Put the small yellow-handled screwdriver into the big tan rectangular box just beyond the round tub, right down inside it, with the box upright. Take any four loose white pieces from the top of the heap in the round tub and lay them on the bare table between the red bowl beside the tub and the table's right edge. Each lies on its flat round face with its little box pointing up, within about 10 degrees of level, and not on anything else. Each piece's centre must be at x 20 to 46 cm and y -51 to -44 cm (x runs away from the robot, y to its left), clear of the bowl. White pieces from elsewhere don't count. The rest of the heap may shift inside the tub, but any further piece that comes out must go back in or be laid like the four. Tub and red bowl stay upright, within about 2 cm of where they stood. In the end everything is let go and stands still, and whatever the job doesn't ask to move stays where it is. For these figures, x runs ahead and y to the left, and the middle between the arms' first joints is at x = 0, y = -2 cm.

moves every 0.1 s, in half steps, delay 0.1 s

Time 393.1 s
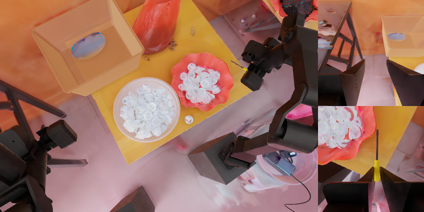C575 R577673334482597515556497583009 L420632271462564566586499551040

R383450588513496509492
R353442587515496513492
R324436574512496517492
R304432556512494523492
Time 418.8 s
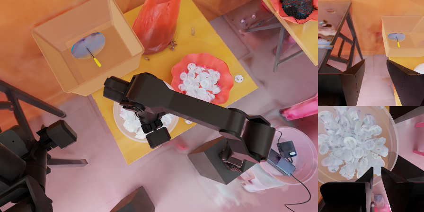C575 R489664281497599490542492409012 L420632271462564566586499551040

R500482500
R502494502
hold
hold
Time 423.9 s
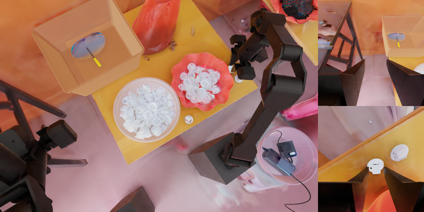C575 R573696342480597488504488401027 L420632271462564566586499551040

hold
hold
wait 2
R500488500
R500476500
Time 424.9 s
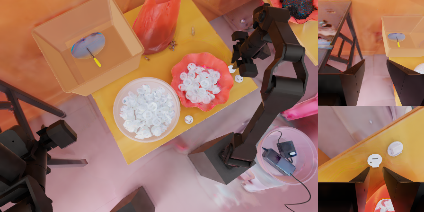C575 R573691343480597488504489401024 L420632271462564566586499551040

R500470498
R500470498
R498470500
R498476500
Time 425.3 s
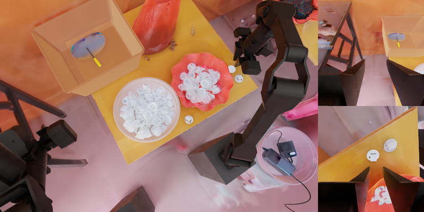C575 R573684343480597488504489401024 L420632271462564566586499551040

R498474500
R500472498
R500470498
R500472498
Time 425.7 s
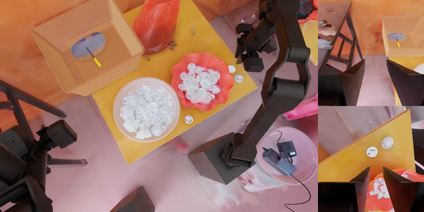C575 R572679343480597488504489401024 L420632271462564566586499551040

R500484498
R500494500
hold
hold
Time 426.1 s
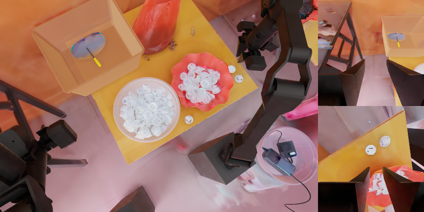C575 R572676342480597488504488401024 L420632271462564566586499551040

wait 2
L503502506498504502500
L518512524488514503500
L540526546475530508500
L560542566465546511500
L583554578457562514500
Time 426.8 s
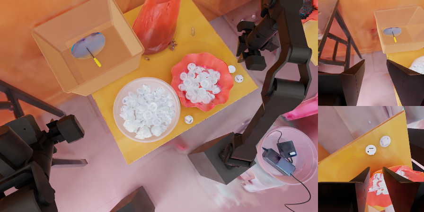C575 R572676343480597488504488401024 L427636279471572563594509533040

L607564584452572518500
L627576580450582521500
L644580572450588521500
L652586554450592523500
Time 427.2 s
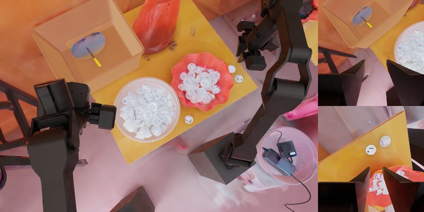C575 R572676343480597488504488401024 L448648293490587549596522481040

L655586539454590524500
L649584520458586520500
L634576505464578519500
L613566494470566515500
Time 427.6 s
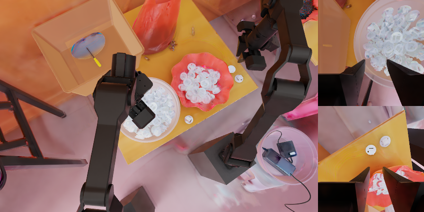C575 R572676343480597488504488401024 L478665300499598522561518423040

L585550492479550512500
L547530492485530507500
L516512498494512503500
hold
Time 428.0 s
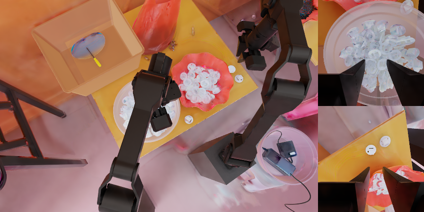C575 R572676343480597488504488401024 L493674298497600509533509406040

hold
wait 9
L500512502504498498500
L500524502507498495500
L500530504509498495500
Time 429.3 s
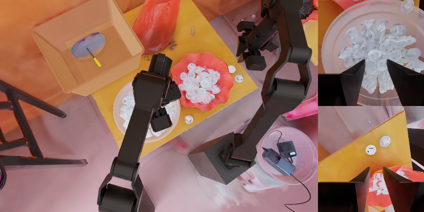C575 R572676342480597488504488401024 L492677298498599511534511407040

L499526506509498495500
L502524504507500495500
L502522504
L500520504
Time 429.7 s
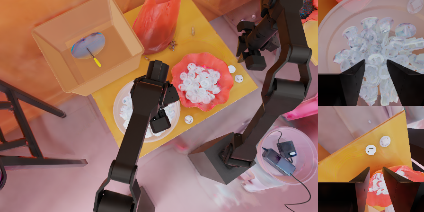C575 R572676342480597488504488401024 L493681299501599515535514407040

L500516502
L500514500
L500508500500500500483
L500502502500500500483
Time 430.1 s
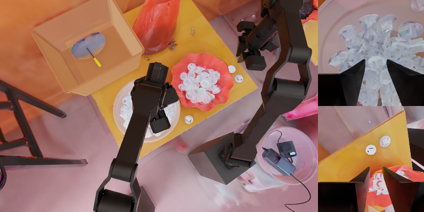C575 R572676342480597488504488401024 L492684299501599516535514408031

L500502500500500500492
L500500500500500500494
L500500500500500500494
L500500500500500500494
L502490498500500500504
L504478498
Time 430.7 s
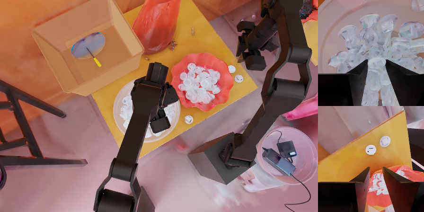C575 R572676342480597488504488401024 L492684299501599516535514408030

L504470500
L506468503
L504470502
L502472500
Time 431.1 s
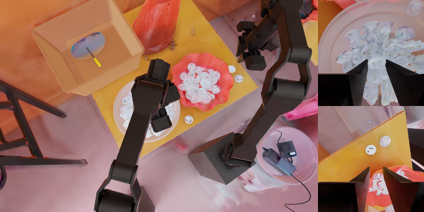C575 R572676343480597488504488401024 L494678300501599516535514407030

L502484498
L502494500
hold
hold
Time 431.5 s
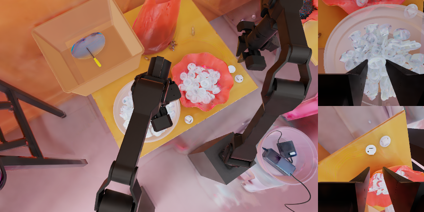C575 R572676343480597488504488401024 L494676300501599516535514407030

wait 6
L498500502
L500494504504502496500
L499490508511506495500
L497486512514508495500
L499480516521512494500
L494474518525512492500
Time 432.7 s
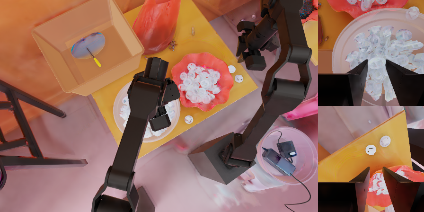C575 R572676343480597488504488401024 L493674302505597525531522408030

L492470517529516491500
L492464517535518493500
L491456515539518494500
L491450513543520496500
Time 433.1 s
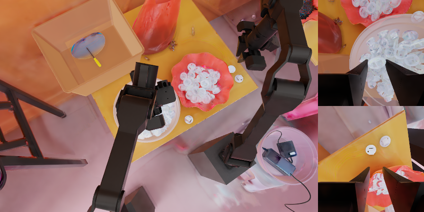C575 R572676343480597488504488401024 L492667306515588545523542412030

L489446507544522498500
L486442505548522502500
L484438499552522505500
L483436488554520507500
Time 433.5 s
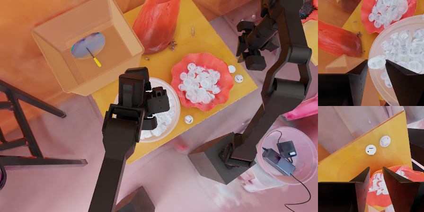C575 R572676343480597488504488401024 L490657307523572566512565425030

L484434482553518509500
L482434474553518513500
L483438468555516515500
L484442460554514519500
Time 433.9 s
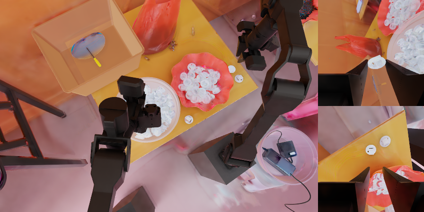C575 R572676343480597488504488401024 L486642303531541586497591458030

L484444456552510519500
L486446453550508519500
L489454449548508521500
L491460447544506520500
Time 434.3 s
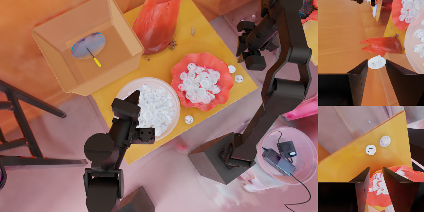C575 R572676343480597488504488401024 L484631294534513593483598493030

L493466449540504520500
L494474453535502517500
L496478459529500517500
L495484465523500514500
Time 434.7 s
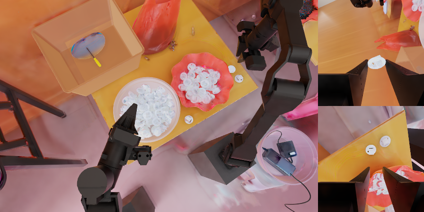C575 R572676343480597488504488401024 L482625284535493593472594518030

L498490474517500510500
L499494486512500505500
L501496494
hold
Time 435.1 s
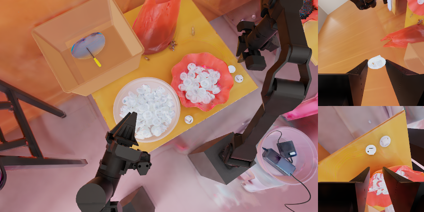C575 R572676343480597488504488401024 L483623281537486592468591526030

hold
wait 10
R492498501
R473486506504494500500
R443472509512488501500
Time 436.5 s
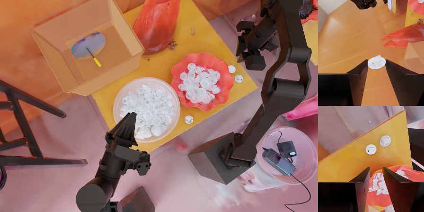C575 R571676343480597488505489401024 L482623281536486592468591526030

R411456508518482502500
R383444501520478504500
R362436489524472506500
R346426474527468511500
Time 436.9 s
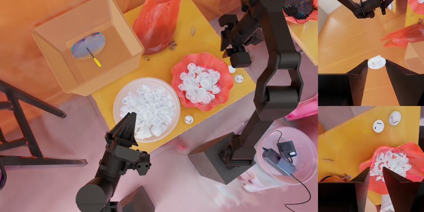C575 R552667343480598497518500402024 L482623281536486592468591526030

R338418453527464513500
R336412428527462517500
R340408407526460523500
R352408386524460526500
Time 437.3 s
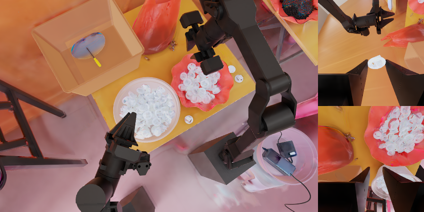C575 R515648330467594510544524414024 L482623281536486592468591526030

R373412372517460528500
R394416364514460527500
R417422360512462527500
R440428366510466527500
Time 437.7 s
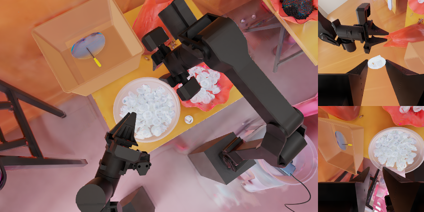C575 R493631303447585508559543432024 L482623281536486592468591526030

R461438378506468523500
R477452399502474518500
R487464426501480514500
R494478457499490508500
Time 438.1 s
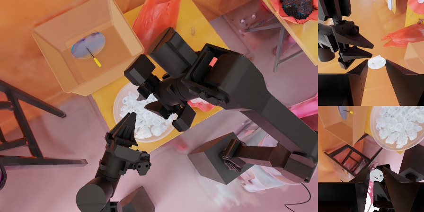C575 R487620282436576499564553444024 L482623281536486592468591526030

R498492484
hold
hold
hold
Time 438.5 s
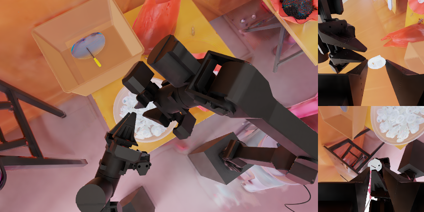C575 R487619280435576498564554445024 L482623281536486592468591526030

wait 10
R494504499500498500517
R490508499500498498517
R488508499500498498508
R490506497
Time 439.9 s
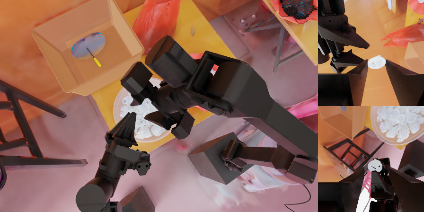C575 R486620280435576497565553446043 L482623281536486592468591526030

R490504499502500498500
R490506499
R492504499500500498500
R496504502
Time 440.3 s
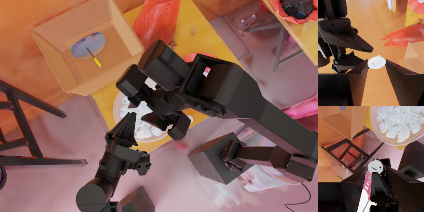C575 R484622279436577498566553446041 L482623281536486592468591526030

R494506501
R494506499
R494506499
R494506499
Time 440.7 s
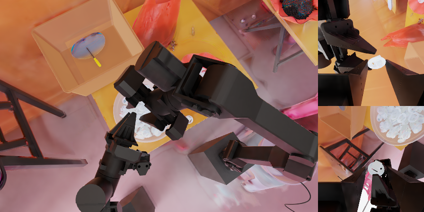C575 R483623279437577497566552446041 L482623281536486592468591526030

R494506499
R492506499
R494506501
R494506499
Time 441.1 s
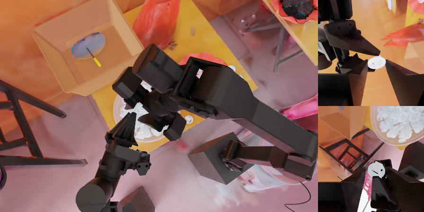C575 R482624279437577497566552446041 L482623281536486592468591526030

R496504500500500500483
R498502500500498500483
R500500500500500500493
R500500500500500500494
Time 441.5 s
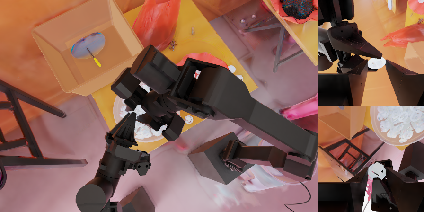C575 R481625279437577497566552446030 L482623281536486592468591526030

R498498500500500500494
R500500500500500500494
R500498500500500500504
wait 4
L500502500498500500530
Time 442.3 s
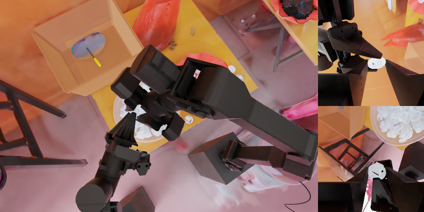C575 R481624279437577497566552446030 L482623281536486592468591526030

L500500500500500500530
L500498500500500500520
hold
hold
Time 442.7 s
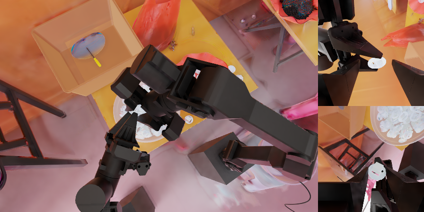C575 R481624279437577497566552446030 L482623281536487592468591526060

hold
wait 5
R500508522506504499500
R509524579521512494500
R528548651538524483500
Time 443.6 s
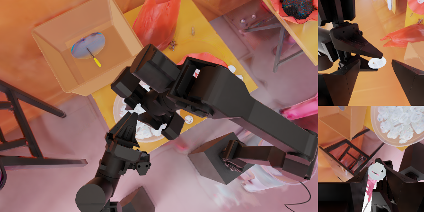C575 R481625282437578500566553447030 L482623281536487592468591526059

R561564709553534473500
R606574737558538459500
R653576733555540447500
R686572704544540440500
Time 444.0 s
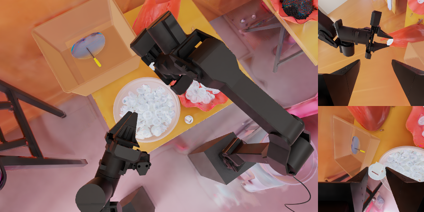C575 R501641330465582546568556452030 L482623281536487592468591526059

R690560658532538441500
R665546606519530450500
R609526556509518469500
R546510520503508488500
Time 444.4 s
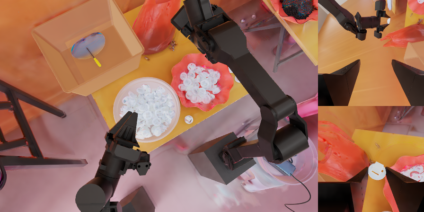C575 R533651354504578562574540446030 L482623281536487592468591526059

R508502503
hold
hold
hold
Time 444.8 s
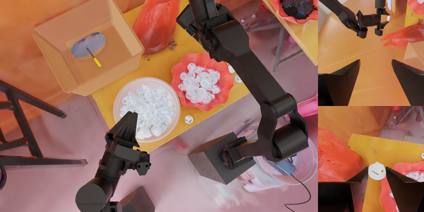C575 R534651354504578563574539446030 L482623281536487592468591526059

hold
R505514513499498494500
R522556548498496482500
R547610583493492467500
R571652595486488458500
R587664584484488458500
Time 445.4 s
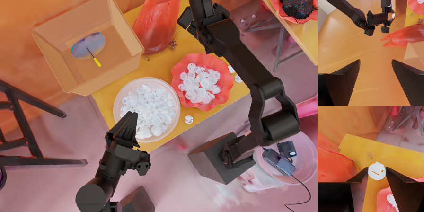C575 R542670368516579559583522448030 L482623281536487592468591526059

R585648558483490462500
R559600532488494475500
R523540512495496489500
R502508502
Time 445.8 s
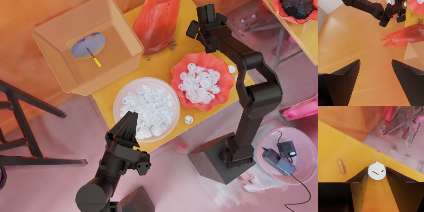C575 R554691375527580554588503452030 L482623281536487592468591526059

hold
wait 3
R500512500
R500524500
R500526498
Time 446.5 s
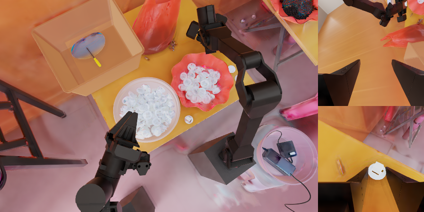C575 R554693375527579555588503452030 L482623281536487592468591526059

R500518498
R500512500
R500512500
R500514500
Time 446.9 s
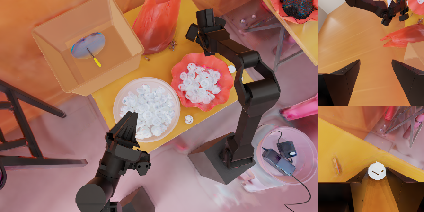C575 R554696375527580554588503452030 L482623281536487592468591526059

R500506500500500500514
R502504498500502500513
R500502498500500500509
hold
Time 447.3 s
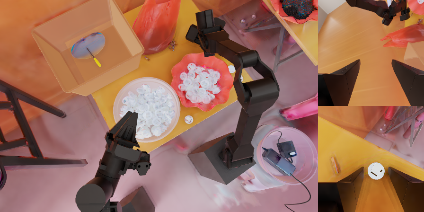C575 R554697375527580554588503452042 L482623281536487592468591526059

hold
hold
hold
R500488498
R500476498
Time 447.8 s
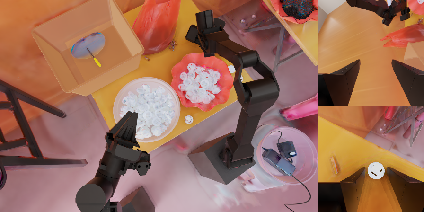C575 R554697375527580554588503452042 L482623281536487592468591526059

R500468498
R498470498
R500470500
R500470500
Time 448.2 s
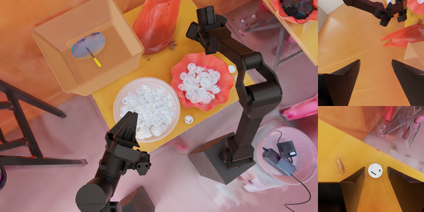C575 R554691375526580554588503453042 L482623281536487592468591526059

R502468502
R504470502
R504470502
R502474502
